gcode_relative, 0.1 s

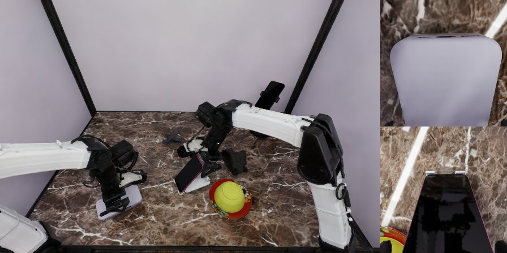R 271 -28 116, -19 42 -89, 92 39 -1, 94. L 179 255 39, -1 -1 -100, -87 -50 1, 94. Camera -144 5 660, 76 0 -65, 0 -100 1

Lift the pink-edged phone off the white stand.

T1 G91 G1 X0.6 Y0.5 Z0.6 A0.0 B0.0 C0.0 S95.0
T2 G91 G1 X-0.5 Y0.5 Z9.7 A-0.1 B-0.1 C0.0 S95.0
